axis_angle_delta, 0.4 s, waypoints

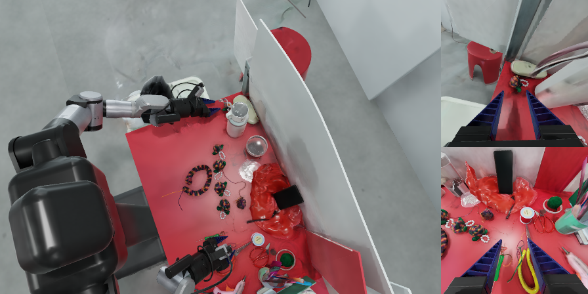R 355 -246 105, 76 10 -64, 14 -99 0, 58. L 524 342 58, 89 -2 -45, 16 -92 36, 51. Camera 366 -113 1284, 8 21 -97, 93 -36 0

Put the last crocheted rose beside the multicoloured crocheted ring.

right position: 0.0 0.0 0.0; rotation: -0.90 0.25 0.35 0.1; gripper: 5.7
left position: 5.2 -0.3 -3.4; rotation: 0.43 0.56 -0.71 0.1; gripper: 5.2
